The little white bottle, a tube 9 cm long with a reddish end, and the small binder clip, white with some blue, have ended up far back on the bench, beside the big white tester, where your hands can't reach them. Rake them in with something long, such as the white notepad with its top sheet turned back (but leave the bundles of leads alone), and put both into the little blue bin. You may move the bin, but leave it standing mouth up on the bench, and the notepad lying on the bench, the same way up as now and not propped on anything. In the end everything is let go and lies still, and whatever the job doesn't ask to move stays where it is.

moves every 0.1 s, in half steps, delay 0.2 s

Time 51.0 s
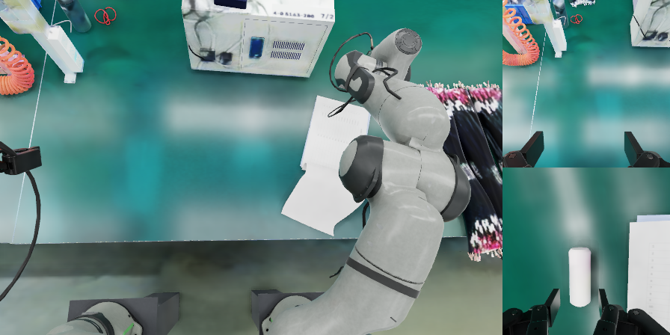C572 R615742406507596528476529407047e577630285 L409639295499587550600500503088e431596145

R505540516500500500512
R508556523500500500510
R506554524
R504546522
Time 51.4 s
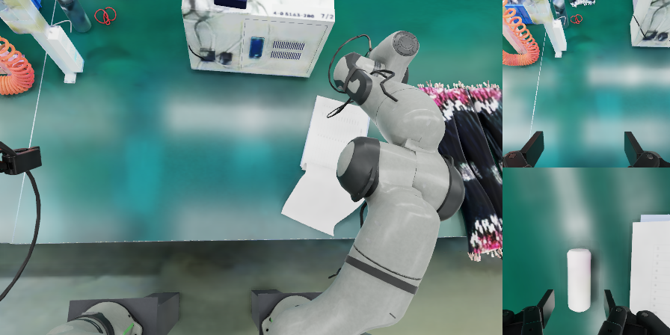C572 R615749408507596528477529407060e577637286 L409639295499587550600500503088e431596145

R504544520
R503532514
R503518508
R500502504500500500460
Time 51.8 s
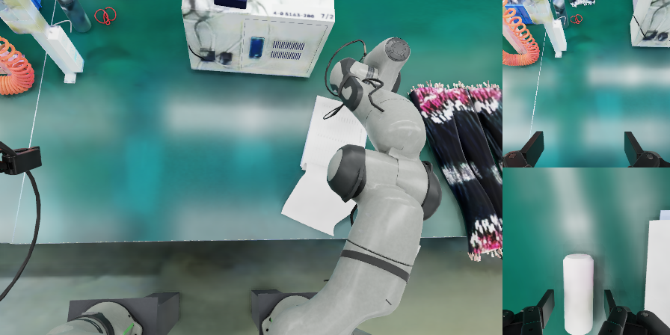C572 R616758411507596528477529407060e578649287 L409639295499587550600500503088e431596145

R500502502500500500460
R500504502500500500460
R500504502500500500460
R500500502500500500464
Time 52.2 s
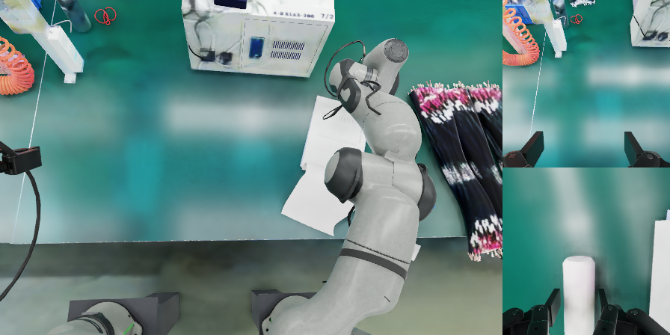C572 R616758411507596528477529407036e577652287 L409639295499587550600500503088e431596145

R498502500500500500465
R500500500500500500465
R500500500500500500465
R498462494
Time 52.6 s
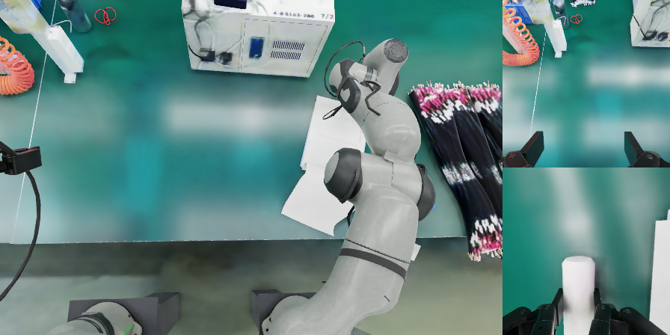C572 R616758411507596528477529407035e577649287 L409639295499587550600500503088e431596145

R497424490
R495396482
R496400478
R497454484
R497492492
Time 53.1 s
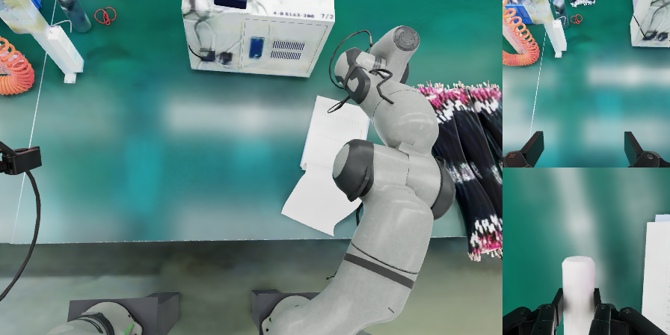C572 R616740410507596528477529407035e577637286 L409639295499587550600500503088e431596145

R500512498
hold
R500494500
R500496498
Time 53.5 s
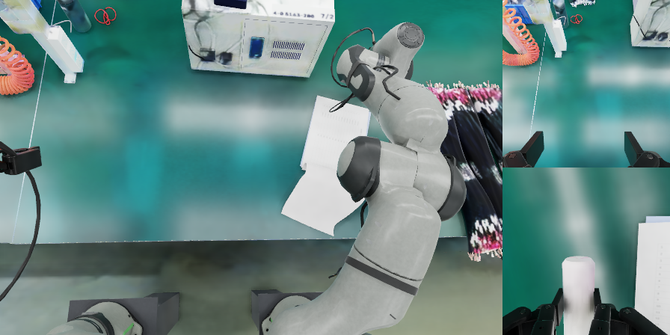C572 R616740409507596528477529407035e577632285 L409639295499587550600500503088e431596145

hold
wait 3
R506498494e502494498
R524498472496496496490e507480491
R550496440489488493490e517462483
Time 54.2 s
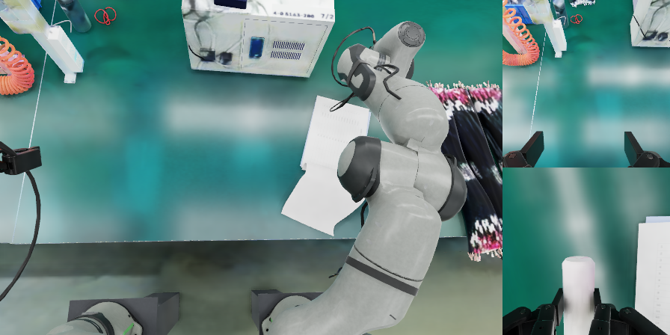C572 R616739409507596528477528407035e578630284 L409639295499587550600500503088e431596145

R573494408485484491490e526444472
R583490379481480491490e529428462
R585490353477478492490e528418452
R581488329475476494490e526414444
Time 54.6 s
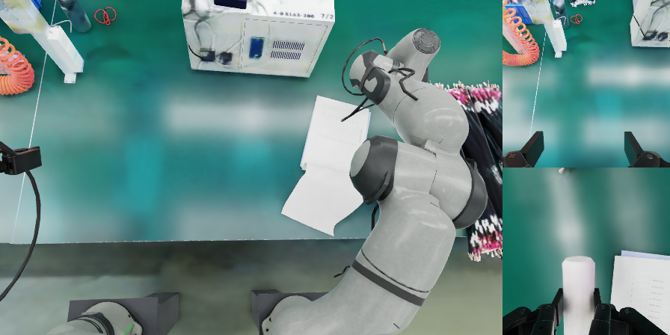C572 R630738391510598519489520403035e582621279 L409639295499587550600500503088e431596145

R574486312476474496490e521410436
R561486299476474498490e515412429
R543486298476474500490e508416427
R523488304478474504490e502426428
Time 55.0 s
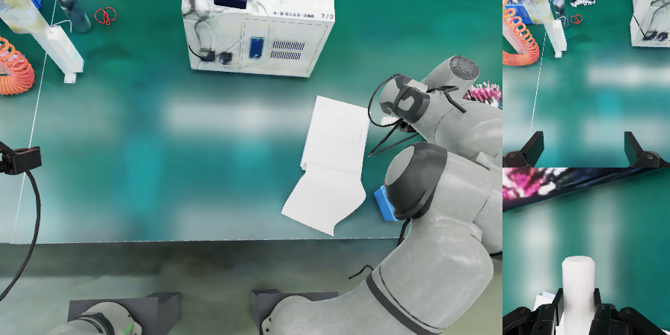C572 R646736353511599503508502400035e586604267 L409639295499587550600500503088e431596145

R508490317481476508490e497434430
R497490336485480507490e491444436
R490492366488484507490e490456449
R487494403490488505490e489468461
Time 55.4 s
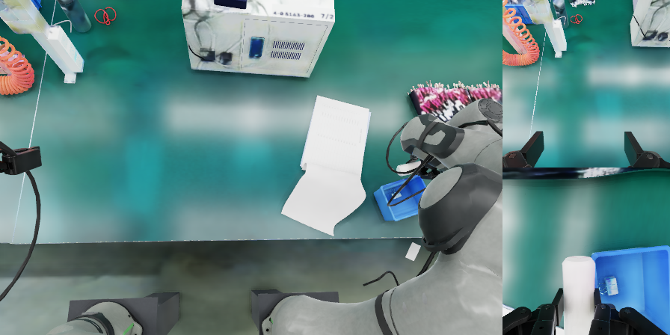C572 R648734314507599489525488404035e587591254 L409639295499587550600500503088e431596145

R490498445494492502490e494484478
R499500482e498496494
R500500502
R502500504
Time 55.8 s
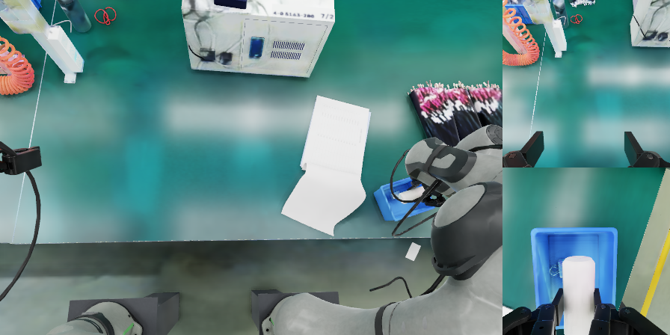C572 R646733300505599485531485406035e585586247 L409639295499587550600500503088e431596145

hold
hold
hold
hold
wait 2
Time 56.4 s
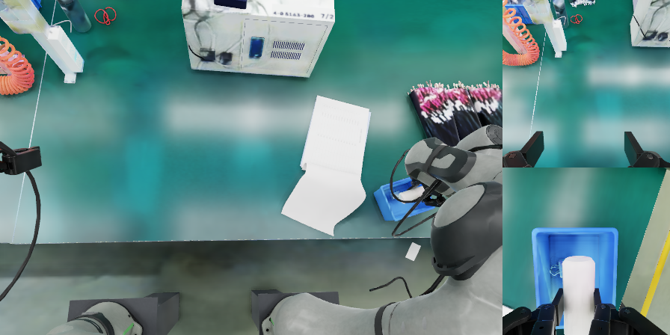C572 R646733301505599485531485406035e586587248 L409639295499587550600500503088e431596145

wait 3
R504524496
R508548493
R512568493
R510566495
R508558493
R506556494
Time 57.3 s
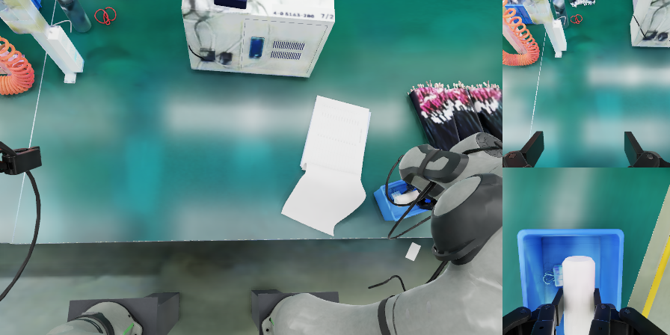C572 R648745299505599485531484406035e590592252 L409639295499587550600500503088e431596145

R504538496
R504520498
R502500500500500502514
R502500498500500502509
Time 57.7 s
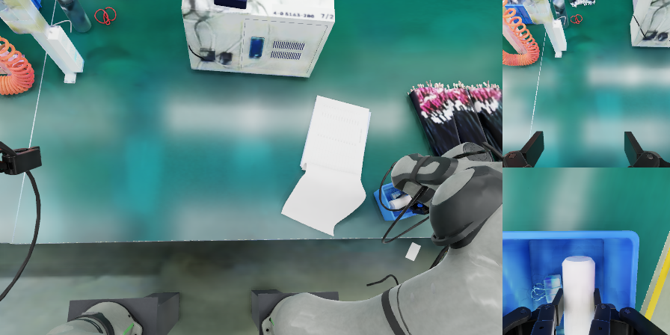C572 R648753298505599485531485406035e593597256 L409639295499587550600500503088e431596145

R500500500502500500509
hold
R494462506
R493420511
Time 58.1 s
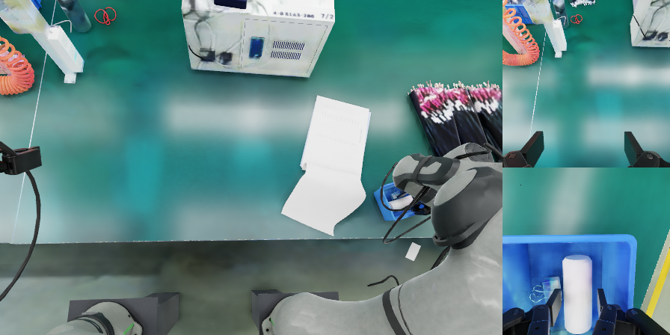C572 R649753298505599486531485406044e592595254 L409639295499587550600500503088e431596145

R491390513
R489396511
R494452506
R498490500
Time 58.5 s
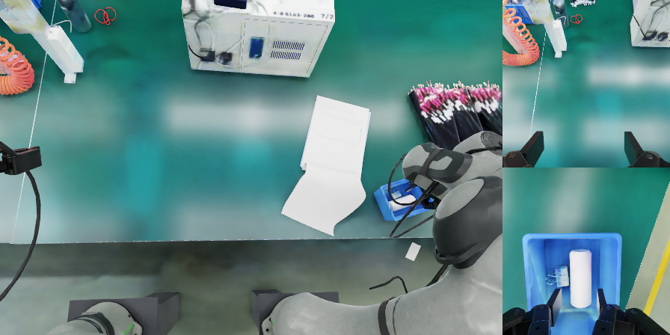C572 R648734301505599486531485406044e588588250 L409639295499587550600500503088e431596145

R500510498
R500504500
hold
hold
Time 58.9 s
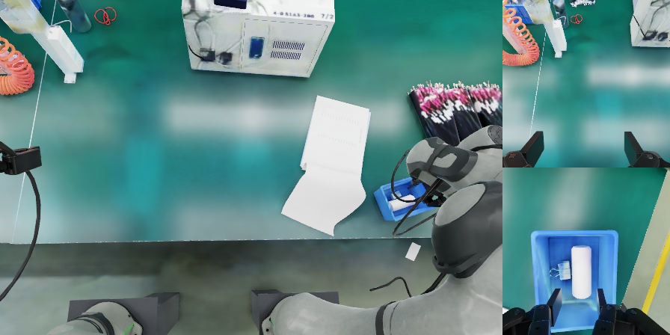C572 R647733301505599486531485406044e586586248 L409639295499587550600500503088e431596145

hold
hold
hold
hold
